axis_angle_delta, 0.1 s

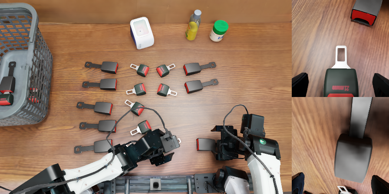R 150 -233 70, 24 29 -93, -97 6 -23, 73. L 145 -52 64, 25 -69 -68, -95 -32 -3, 72. Camera 35 46 888, 35 -3 -94, -4 -100 1

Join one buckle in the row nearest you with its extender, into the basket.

right position: -0.3 0.1 -1.2; rotation: 0.33 0.93 -0.18 4.8; gripper: 7.3
left position: 0.2 0.1 -1.3; rotation: 0.45 0.72 0.53 2.4; gripper: 7.3
